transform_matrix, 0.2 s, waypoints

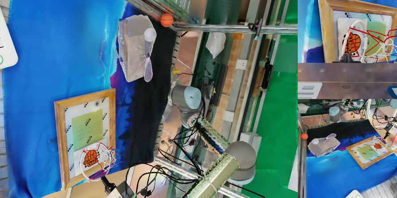R 506 354 90, 14 -55 -82, 20 -80 57, 0. Camera 1091 -68 661, -80 10 -59, -59 -18 78
matrix: 0.970 0.198 0.139 0.506 0.242 -0.797 -0.554 0.354 0.001 0.571 -0.821 0.090; gripper: 0.000

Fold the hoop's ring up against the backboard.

matrix: 0.969 0.203 0.139 0.505 0.246 -0.785 -0.569 0.359 -0.006 0.586 -0.811 0.079
